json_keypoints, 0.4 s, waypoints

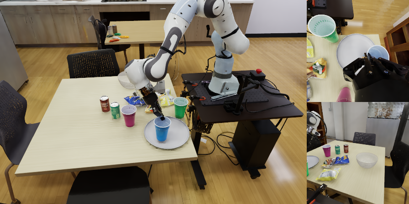R 439 306 130, -47 21 -86, 10 98 19, 8. Camera 578 1133 859, -9 -80 -60, -99 11 0
{"arm": {"points": [495.3, 279.9, 232.8, 437.8, 292.1, 127.2, 440.7, 319.3, 132.5]}}

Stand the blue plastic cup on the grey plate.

{"arm": {"points": [496.4, 285.0, 217.6, 437.9, 300.9, 113.2, 441.1, 326.7, 118.7]}}
